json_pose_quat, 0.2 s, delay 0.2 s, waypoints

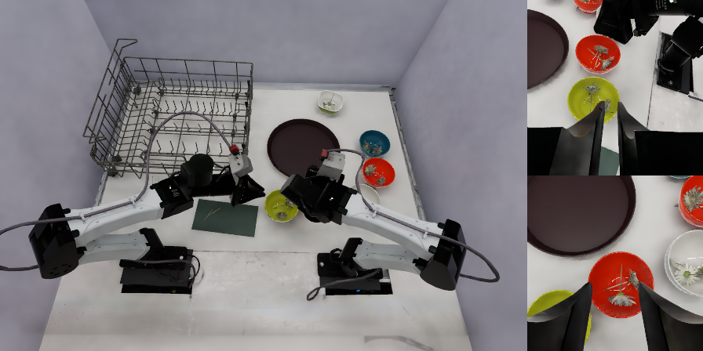R 204 -197 174, 82 -27 -50, -30 -95 2, 49. L 153 -18 218, 22 -95 -22, -95 -26 19, 13. Camera -199 -21 976, 47 0 -88, 4 -100 2
{"right": {"position": [0.204, -0.197, 0.174], "rotation": [0.084, 0.858, -0.125, 0.492], "gripper": 0.049}, "left": {"position": [0.153, -0.018, 0.218], "rotation": [0.434, 0.656, -0.427, 0.447], "gripper": 0.013}}

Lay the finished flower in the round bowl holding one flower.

{"right": {"position": [0.204, -0.194, 0.178], "rotation": [0.076, 0.858, -0.121, 0.493], "gripper": 0.050}, "left": {"rotation": [0.435, 0.655, -0.429, 0.445]}}
